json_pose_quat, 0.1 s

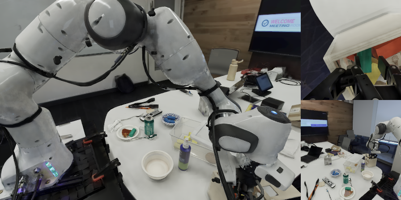R 543 -407 115, 0 0 -100, 68 74 0, 35. Camera 136 -516 652, 45 77 -46, 86 -51 -2
{"arm": {"position": [0.543, -0.407, 0.115], "rotation": [0.002, -0.363, -0.932, -0.001], "gripper": 0.035}}

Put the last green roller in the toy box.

{"arm": {"position": [0.546, -0.407, 0.114], "rotation": [-0.002, -0.361, -0.933, -0.001], "gripper": 0.043}}
